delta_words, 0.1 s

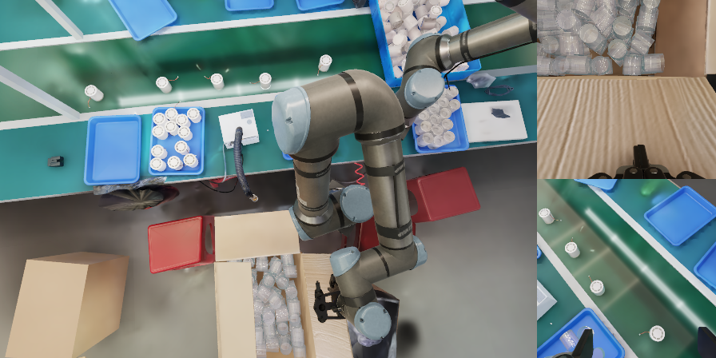R 241 602 709, -41 87 27, 56 1 83, 87. L 212 935 -212, -7 100 -1, -11 0 99, 0. Camera 1216, 0 98 17, 100 0 0

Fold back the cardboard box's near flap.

L right 2 down 2 away 1 tipleft 1 open 1
